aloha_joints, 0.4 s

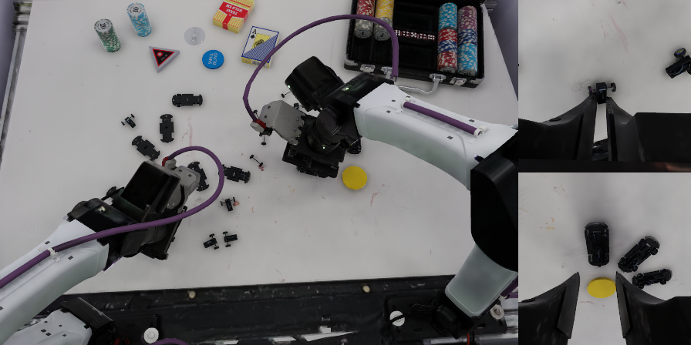R joints 34 105 73 -47 -5 -36, 293 -114 52, 11 19 -98, 94 -35 4, 46. L joints -35 69 30 -33 -2 -6, 165 196 20, 28 -16 -95, -48 -88 0, 10. Camera -24 28 803, 37 -2 -93, -7 -100 0
[-0.610, 1.199, 0.531, -0.583, -0.028, -0.104, 0.13, 0.587, 1.838, 1.280, -0.818, -0.087, -0.623, 0.56]

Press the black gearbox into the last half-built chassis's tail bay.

[-0.583, 1.024, 0.661, -0.720, 0.081, -0.027, 0.00, 0.358, 1.247, 0.879, -0.265, -0.703, -0.254, 0.56]
